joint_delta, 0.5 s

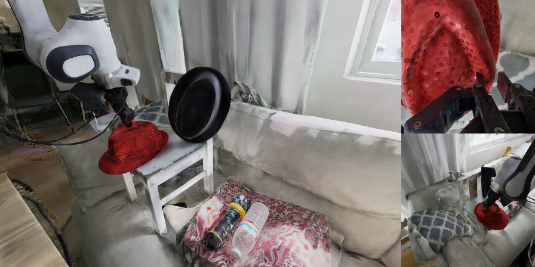R joints -1 27 24 -142 22 185 3, 493 208 386, 24 25 -94, 8 96 27, 23. Camera 160 -414 658, 68 57 -46, 62 -79 -6

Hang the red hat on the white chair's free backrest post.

R502513498509511506487501
